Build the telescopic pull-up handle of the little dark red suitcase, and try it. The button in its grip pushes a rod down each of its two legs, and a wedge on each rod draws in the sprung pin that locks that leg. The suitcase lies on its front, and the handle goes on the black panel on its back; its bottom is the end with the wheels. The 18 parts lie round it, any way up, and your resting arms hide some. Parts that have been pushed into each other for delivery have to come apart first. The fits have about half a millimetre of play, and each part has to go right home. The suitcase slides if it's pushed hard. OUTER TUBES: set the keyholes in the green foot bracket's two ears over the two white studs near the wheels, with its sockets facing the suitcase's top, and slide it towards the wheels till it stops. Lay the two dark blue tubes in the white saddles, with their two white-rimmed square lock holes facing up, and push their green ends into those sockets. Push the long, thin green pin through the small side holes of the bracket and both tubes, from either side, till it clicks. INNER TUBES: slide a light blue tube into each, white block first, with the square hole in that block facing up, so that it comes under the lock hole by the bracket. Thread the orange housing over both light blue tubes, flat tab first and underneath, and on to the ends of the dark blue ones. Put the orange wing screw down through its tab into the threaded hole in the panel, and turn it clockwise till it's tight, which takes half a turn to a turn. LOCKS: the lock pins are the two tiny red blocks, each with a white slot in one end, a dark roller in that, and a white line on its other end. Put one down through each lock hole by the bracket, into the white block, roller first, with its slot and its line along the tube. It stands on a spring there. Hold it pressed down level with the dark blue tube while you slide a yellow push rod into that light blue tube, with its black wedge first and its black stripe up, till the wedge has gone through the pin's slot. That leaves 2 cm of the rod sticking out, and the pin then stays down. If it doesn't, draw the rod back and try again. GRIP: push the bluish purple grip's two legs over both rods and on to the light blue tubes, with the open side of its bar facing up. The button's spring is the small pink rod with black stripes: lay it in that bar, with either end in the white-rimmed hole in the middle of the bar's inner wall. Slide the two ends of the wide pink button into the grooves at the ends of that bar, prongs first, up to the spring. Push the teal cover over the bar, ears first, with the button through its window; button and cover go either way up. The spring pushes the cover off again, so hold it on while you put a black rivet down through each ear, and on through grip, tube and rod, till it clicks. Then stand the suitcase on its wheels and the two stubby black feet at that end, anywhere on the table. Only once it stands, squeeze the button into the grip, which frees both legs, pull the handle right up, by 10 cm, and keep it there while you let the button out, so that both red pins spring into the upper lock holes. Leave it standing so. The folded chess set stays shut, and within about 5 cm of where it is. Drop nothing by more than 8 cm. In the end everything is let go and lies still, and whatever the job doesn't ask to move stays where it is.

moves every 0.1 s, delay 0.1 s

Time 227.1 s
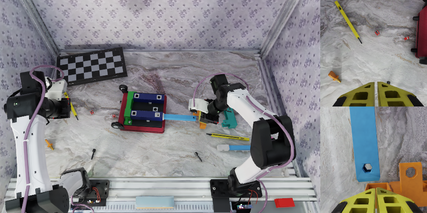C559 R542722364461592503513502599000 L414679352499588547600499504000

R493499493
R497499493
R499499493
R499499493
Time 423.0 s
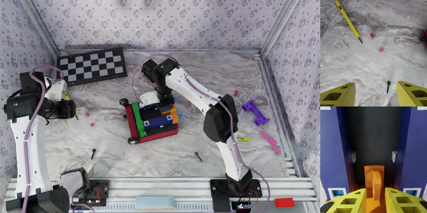C559 R503712373499600500472500596019 L414679351499588547600500504041

hold
hold
hold
hold
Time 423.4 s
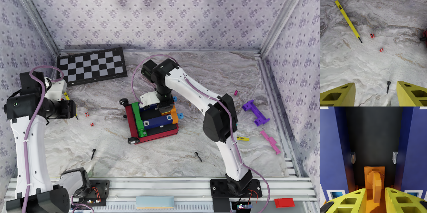C559 R503713373499600499472501596019 L414679351499588547600500504041

R499499499501500500481
R499499499500500500481
R500499499500500500494
R500499500500500500495
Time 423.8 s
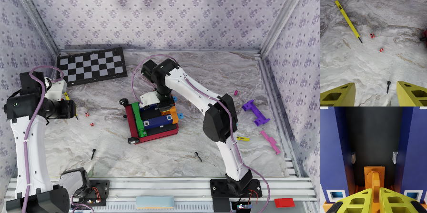C559 R503713373499600499472501596006 L414679351499588547600500504041

R500499499500500500495
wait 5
R500501498
R501503497500499499495
R501504497500503499495
R502504497500507499495
R502504498500516499495
R502504498499524499495
R502504498499536499495
R502504498499546499495
